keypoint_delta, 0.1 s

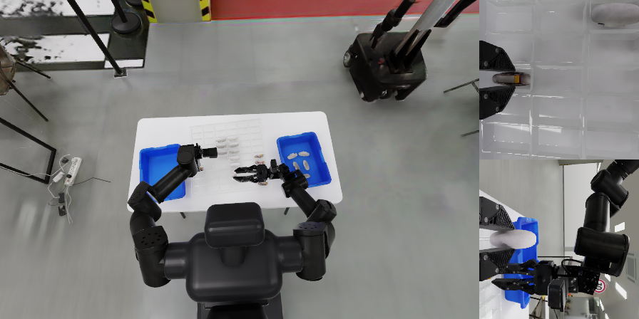R -23 1164 376, -100 0 -6, -6 1 100, 22. L -237 1286 462, 0 100 0, 12 0 -99, 19. Camera 1328, 0 93 37, 100 0 0

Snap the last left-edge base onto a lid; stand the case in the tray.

R500500500499500522501500478 L499508499499500505500500496
